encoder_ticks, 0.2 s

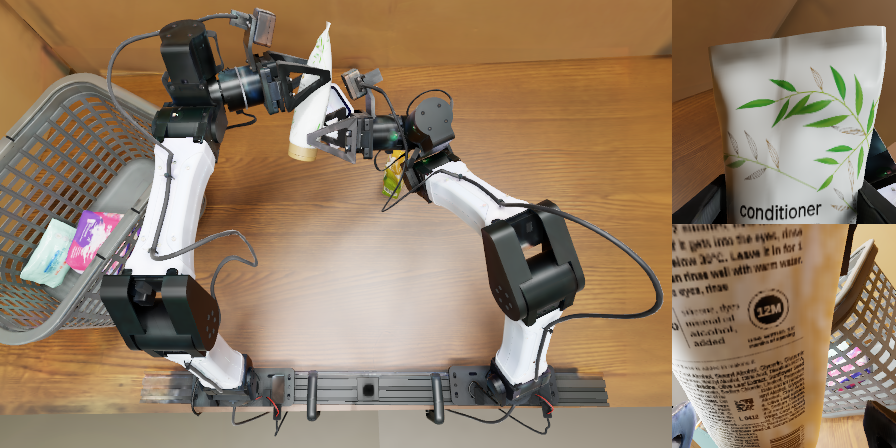R joints 23 117 77 59 -69 67, 390 93 305, -8 99 13, 67 15 -73, 85. L joints -1 104 97 -12 68 -17, 455 81 374, 32 -94 -12, -76 -33 56, 54. Camera 28 35 899, 33 3 -94, -1 -100 -4
2310,3384,2926,2716,1264,2808,85,2040,3230,3149,1907,2826,1858,54

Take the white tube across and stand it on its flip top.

2320,3378,2939,2704,1283,2786,86,2040,3230,3149,1907,2826,1858,49
